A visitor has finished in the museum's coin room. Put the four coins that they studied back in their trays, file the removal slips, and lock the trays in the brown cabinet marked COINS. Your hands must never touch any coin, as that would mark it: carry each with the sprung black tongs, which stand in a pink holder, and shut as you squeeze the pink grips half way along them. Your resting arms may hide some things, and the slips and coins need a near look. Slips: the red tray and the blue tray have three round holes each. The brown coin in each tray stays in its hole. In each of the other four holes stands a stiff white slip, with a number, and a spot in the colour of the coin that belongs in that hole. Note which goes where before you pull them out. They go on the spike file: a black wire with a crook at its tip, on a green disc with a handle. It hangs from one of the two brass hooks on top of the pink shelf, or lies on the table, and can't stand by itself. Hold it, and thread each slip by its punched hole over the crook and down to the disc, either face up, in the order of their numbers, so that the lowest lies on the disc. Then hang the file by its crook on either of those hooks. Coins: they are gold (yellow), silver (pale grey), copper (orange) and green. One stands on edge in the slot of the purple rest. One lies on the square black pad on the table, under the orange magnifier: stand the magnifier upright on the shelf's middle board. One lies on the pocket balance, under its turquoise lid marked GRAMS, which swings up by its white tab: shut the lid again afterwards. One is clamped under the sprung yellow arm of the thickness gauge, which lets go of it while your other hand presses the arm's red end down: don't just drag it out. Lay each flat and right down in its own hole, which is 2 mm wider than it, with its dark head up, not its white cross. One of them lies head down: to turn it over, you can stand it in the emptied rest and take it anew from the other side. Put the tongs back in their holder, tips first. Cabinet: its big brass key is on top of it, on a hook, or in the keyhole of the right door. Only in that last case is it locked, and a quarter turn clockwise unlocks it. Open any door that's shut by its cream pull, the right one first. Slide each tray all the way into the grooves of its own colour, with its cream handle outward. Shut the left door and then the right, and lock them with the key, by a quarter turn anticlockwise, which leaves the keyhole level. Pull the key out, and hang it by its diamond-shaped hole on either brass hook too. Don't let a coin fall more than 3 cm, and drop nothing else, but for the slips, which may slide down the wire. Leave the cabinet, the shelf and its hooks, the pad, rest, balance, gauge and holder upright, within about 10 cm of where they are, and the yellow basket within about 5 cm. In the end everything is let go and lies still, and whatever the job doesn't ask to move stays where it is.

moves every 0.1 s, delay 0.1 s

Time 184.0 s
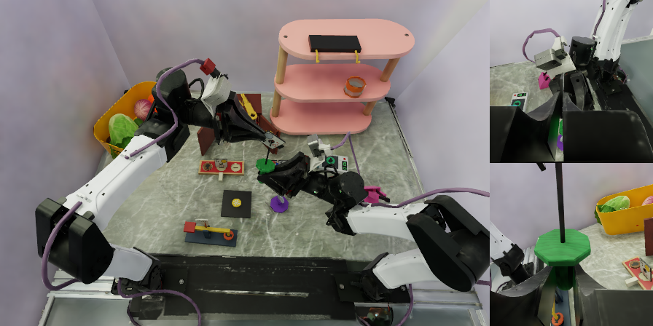C557 R510649342409471529520531593018 L513616345597497477477505403002

L501499501496500501499
L501497503493500501499
L502497505489499502499
L501497506486499503499
L501498506485499503499
L501500506484499503499
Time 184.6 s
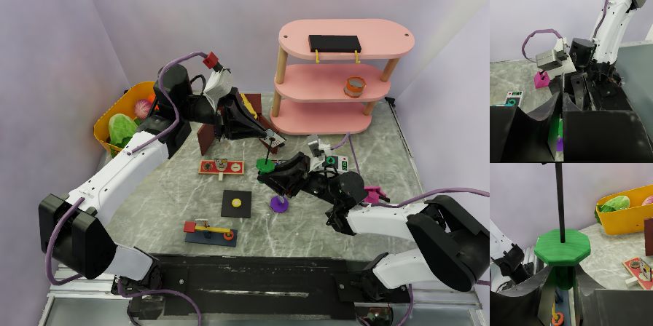C557 R510649343409471529520531593018 L513615347597497477477495403002

L501503505483499503499
L500504505483498503499
L500504505482498503499
L500504504482498503499
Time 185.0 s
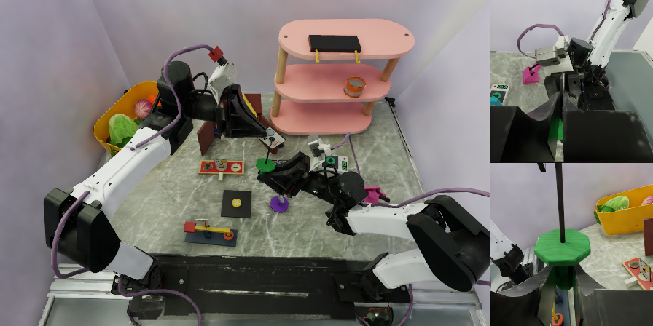C557 R510649343409471529520531593018 L513616348597498478478479405002

L501505505482498503499
L501506505482498503499
L501507506482498503499
R500498499 L502507506481498504499
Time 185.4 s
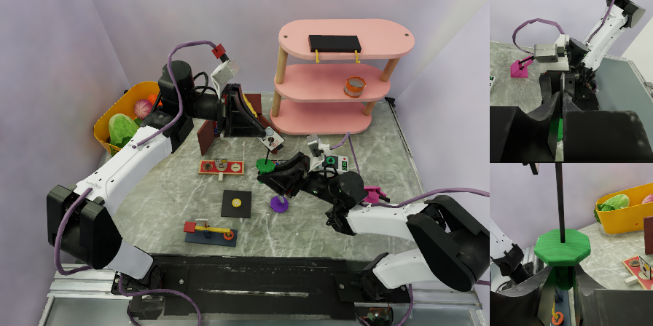C557 R510649343409472529520532593018 L513617349598498479480463409002

R500497499 L502508506481498504499
R500497499 L502507506480497504499
R500497500 L501504503486497503499
R500497500 L500500502491498501499
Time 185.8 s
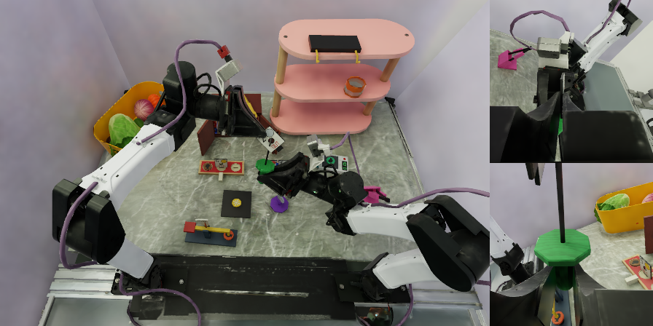C557 R510649342409472529520532593018 L514620351598499481483448416002

R500498500 L500499501495499500499
hold
hold
hold
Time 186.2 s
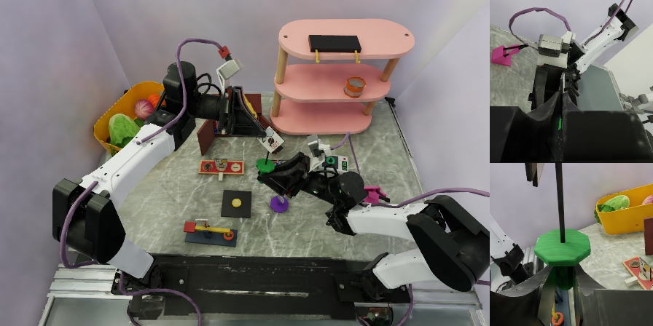C557 R510649342409471529520531593018 L513620351598499482484443419002

hold
hold
L501502501
L501502501
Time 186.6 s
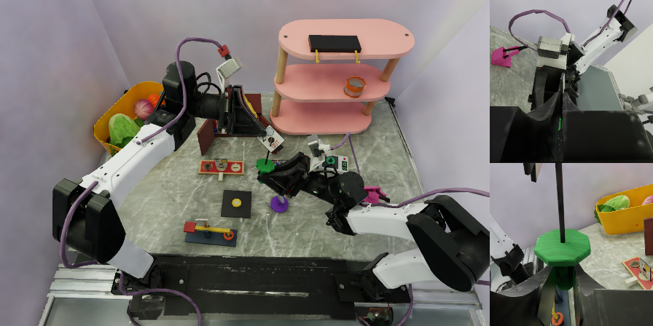C557 R510649342409471529520531593018 L513619351598498482484444418002

L501503501
L500503500
L500503500
L500503499
L500503499
L500503499499500501517
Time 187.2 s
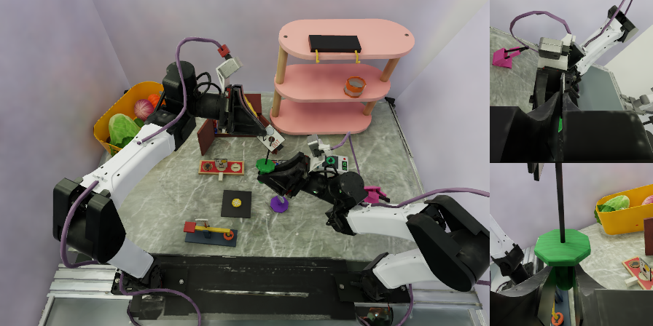C557 R510649342409471529520531593018 L514619351598498482484444418002

L500501499500500501517
L500500499500500501515
hold
hold
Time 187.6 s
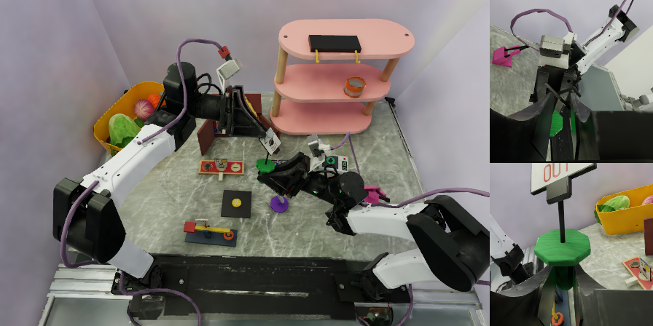C557 R510649342409471529520531593018 L514620351598499482485443419018

L500498499
L500497499
L488493504
L475489508
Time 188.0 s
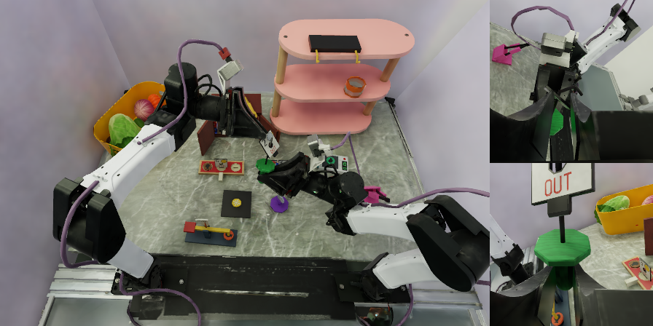C557 R510649342409471529520531593018 L513621351598499483485443419018

L480502514505500504500
L491517517509502509500
L503527512508504511500
L511543510506505513500
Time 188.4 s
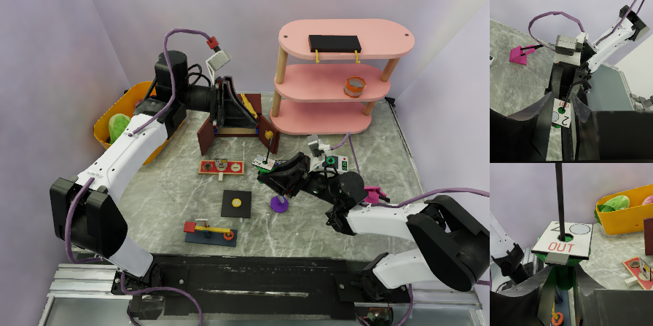C557 R510649342409471529520531593018 L509619359599505486490451413018

L514553508504504515500
L516550509506503515500
L517546510509503515507
L516544511511502515507
